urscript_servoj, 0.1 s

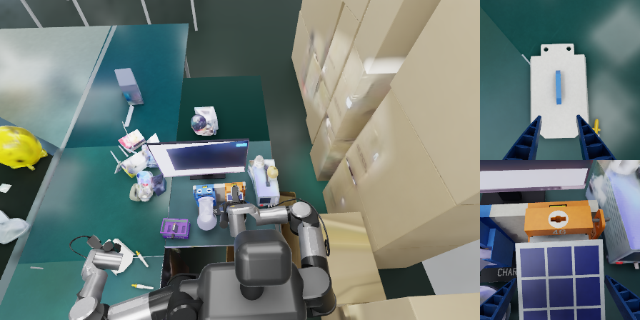R joints -80 -26 75 -100 -32 89 3, 455 35 219, 64 2 -77, 2 -100 -1, 98. L joints 38 85 12 -96 60 39 31, 245 655 155, 32 38 -87, 77 -64 0, 37. Camera -94 36 1450, 55 -3 -83, -5 -100 0
servoj([-1.3970, -0.4491, 1.3163, -1.7454, -0.5645, 1.5519, 0.0604]) # right
rq_move(8) # right
servoj([0.6646, 1.4785, 0.2113, -1.6806, 1.0503, 0.6872, 0.5395]) # left
rq_move(161) # left

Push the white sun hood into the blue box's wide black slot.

servoj([-1.4051, -0.4531, 1.3037, -1.7914, -0.5779, 1.5973, 0.0746]) # right
servoj([0.6064, 1.4679, 0.1506, -1.6492, 1.0383, 0.6753, 0.5446]) # left
rq_move(163) # left
